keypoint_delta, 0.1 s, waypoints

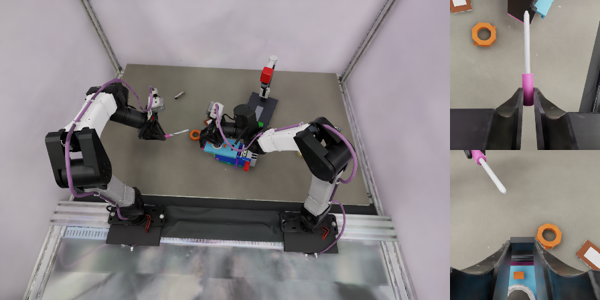R -70 747 487, -93 26 25, 26 1 97, 26. L -213 716 459, 80 60 7, 24 -20 -95, 13. Camera 869, 1 87 49, 100 -2 0

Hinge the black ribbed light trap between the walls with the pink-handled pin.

R502520500503498513496498487 L500499501496504511503499486
